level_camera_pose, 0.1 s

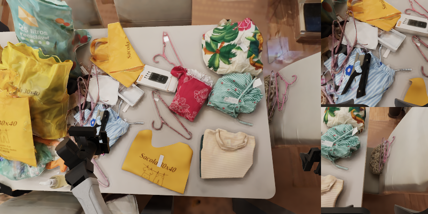R 491 834 10, 0 70 71, 100 -1 1, 74. L -331 878 78, 2 71 71, 100 0 -4, 74. Camera 1057, -8 97 24, 100 8 0
R623708252500570571600499501074 L417720269502571571600500496074

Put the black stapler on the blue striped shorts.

R623709252500570571600499501074 L417722269503573568600499496074
